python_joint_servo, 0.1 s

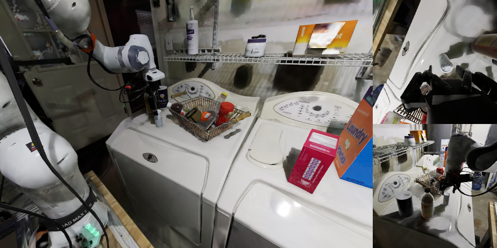R joints 9 -9 9 -138 -5 131 69, 458 136 93, 6 -7 -100, 73 68 0, 72. Camera 44 -447 423, 63 58 -51, 66 -75 -4
arm.servo_j([0.151, -0.162, 0.165, -2.413, -0.089, 2.289, 1.209])
arm.gripper.move(0.072)

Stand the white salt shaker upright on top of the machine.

arm.servo_j([0.165, -0.267, 0.157, -2.325, -0.052, 2.095, 1.171])
arm.gripper.move(0.084)
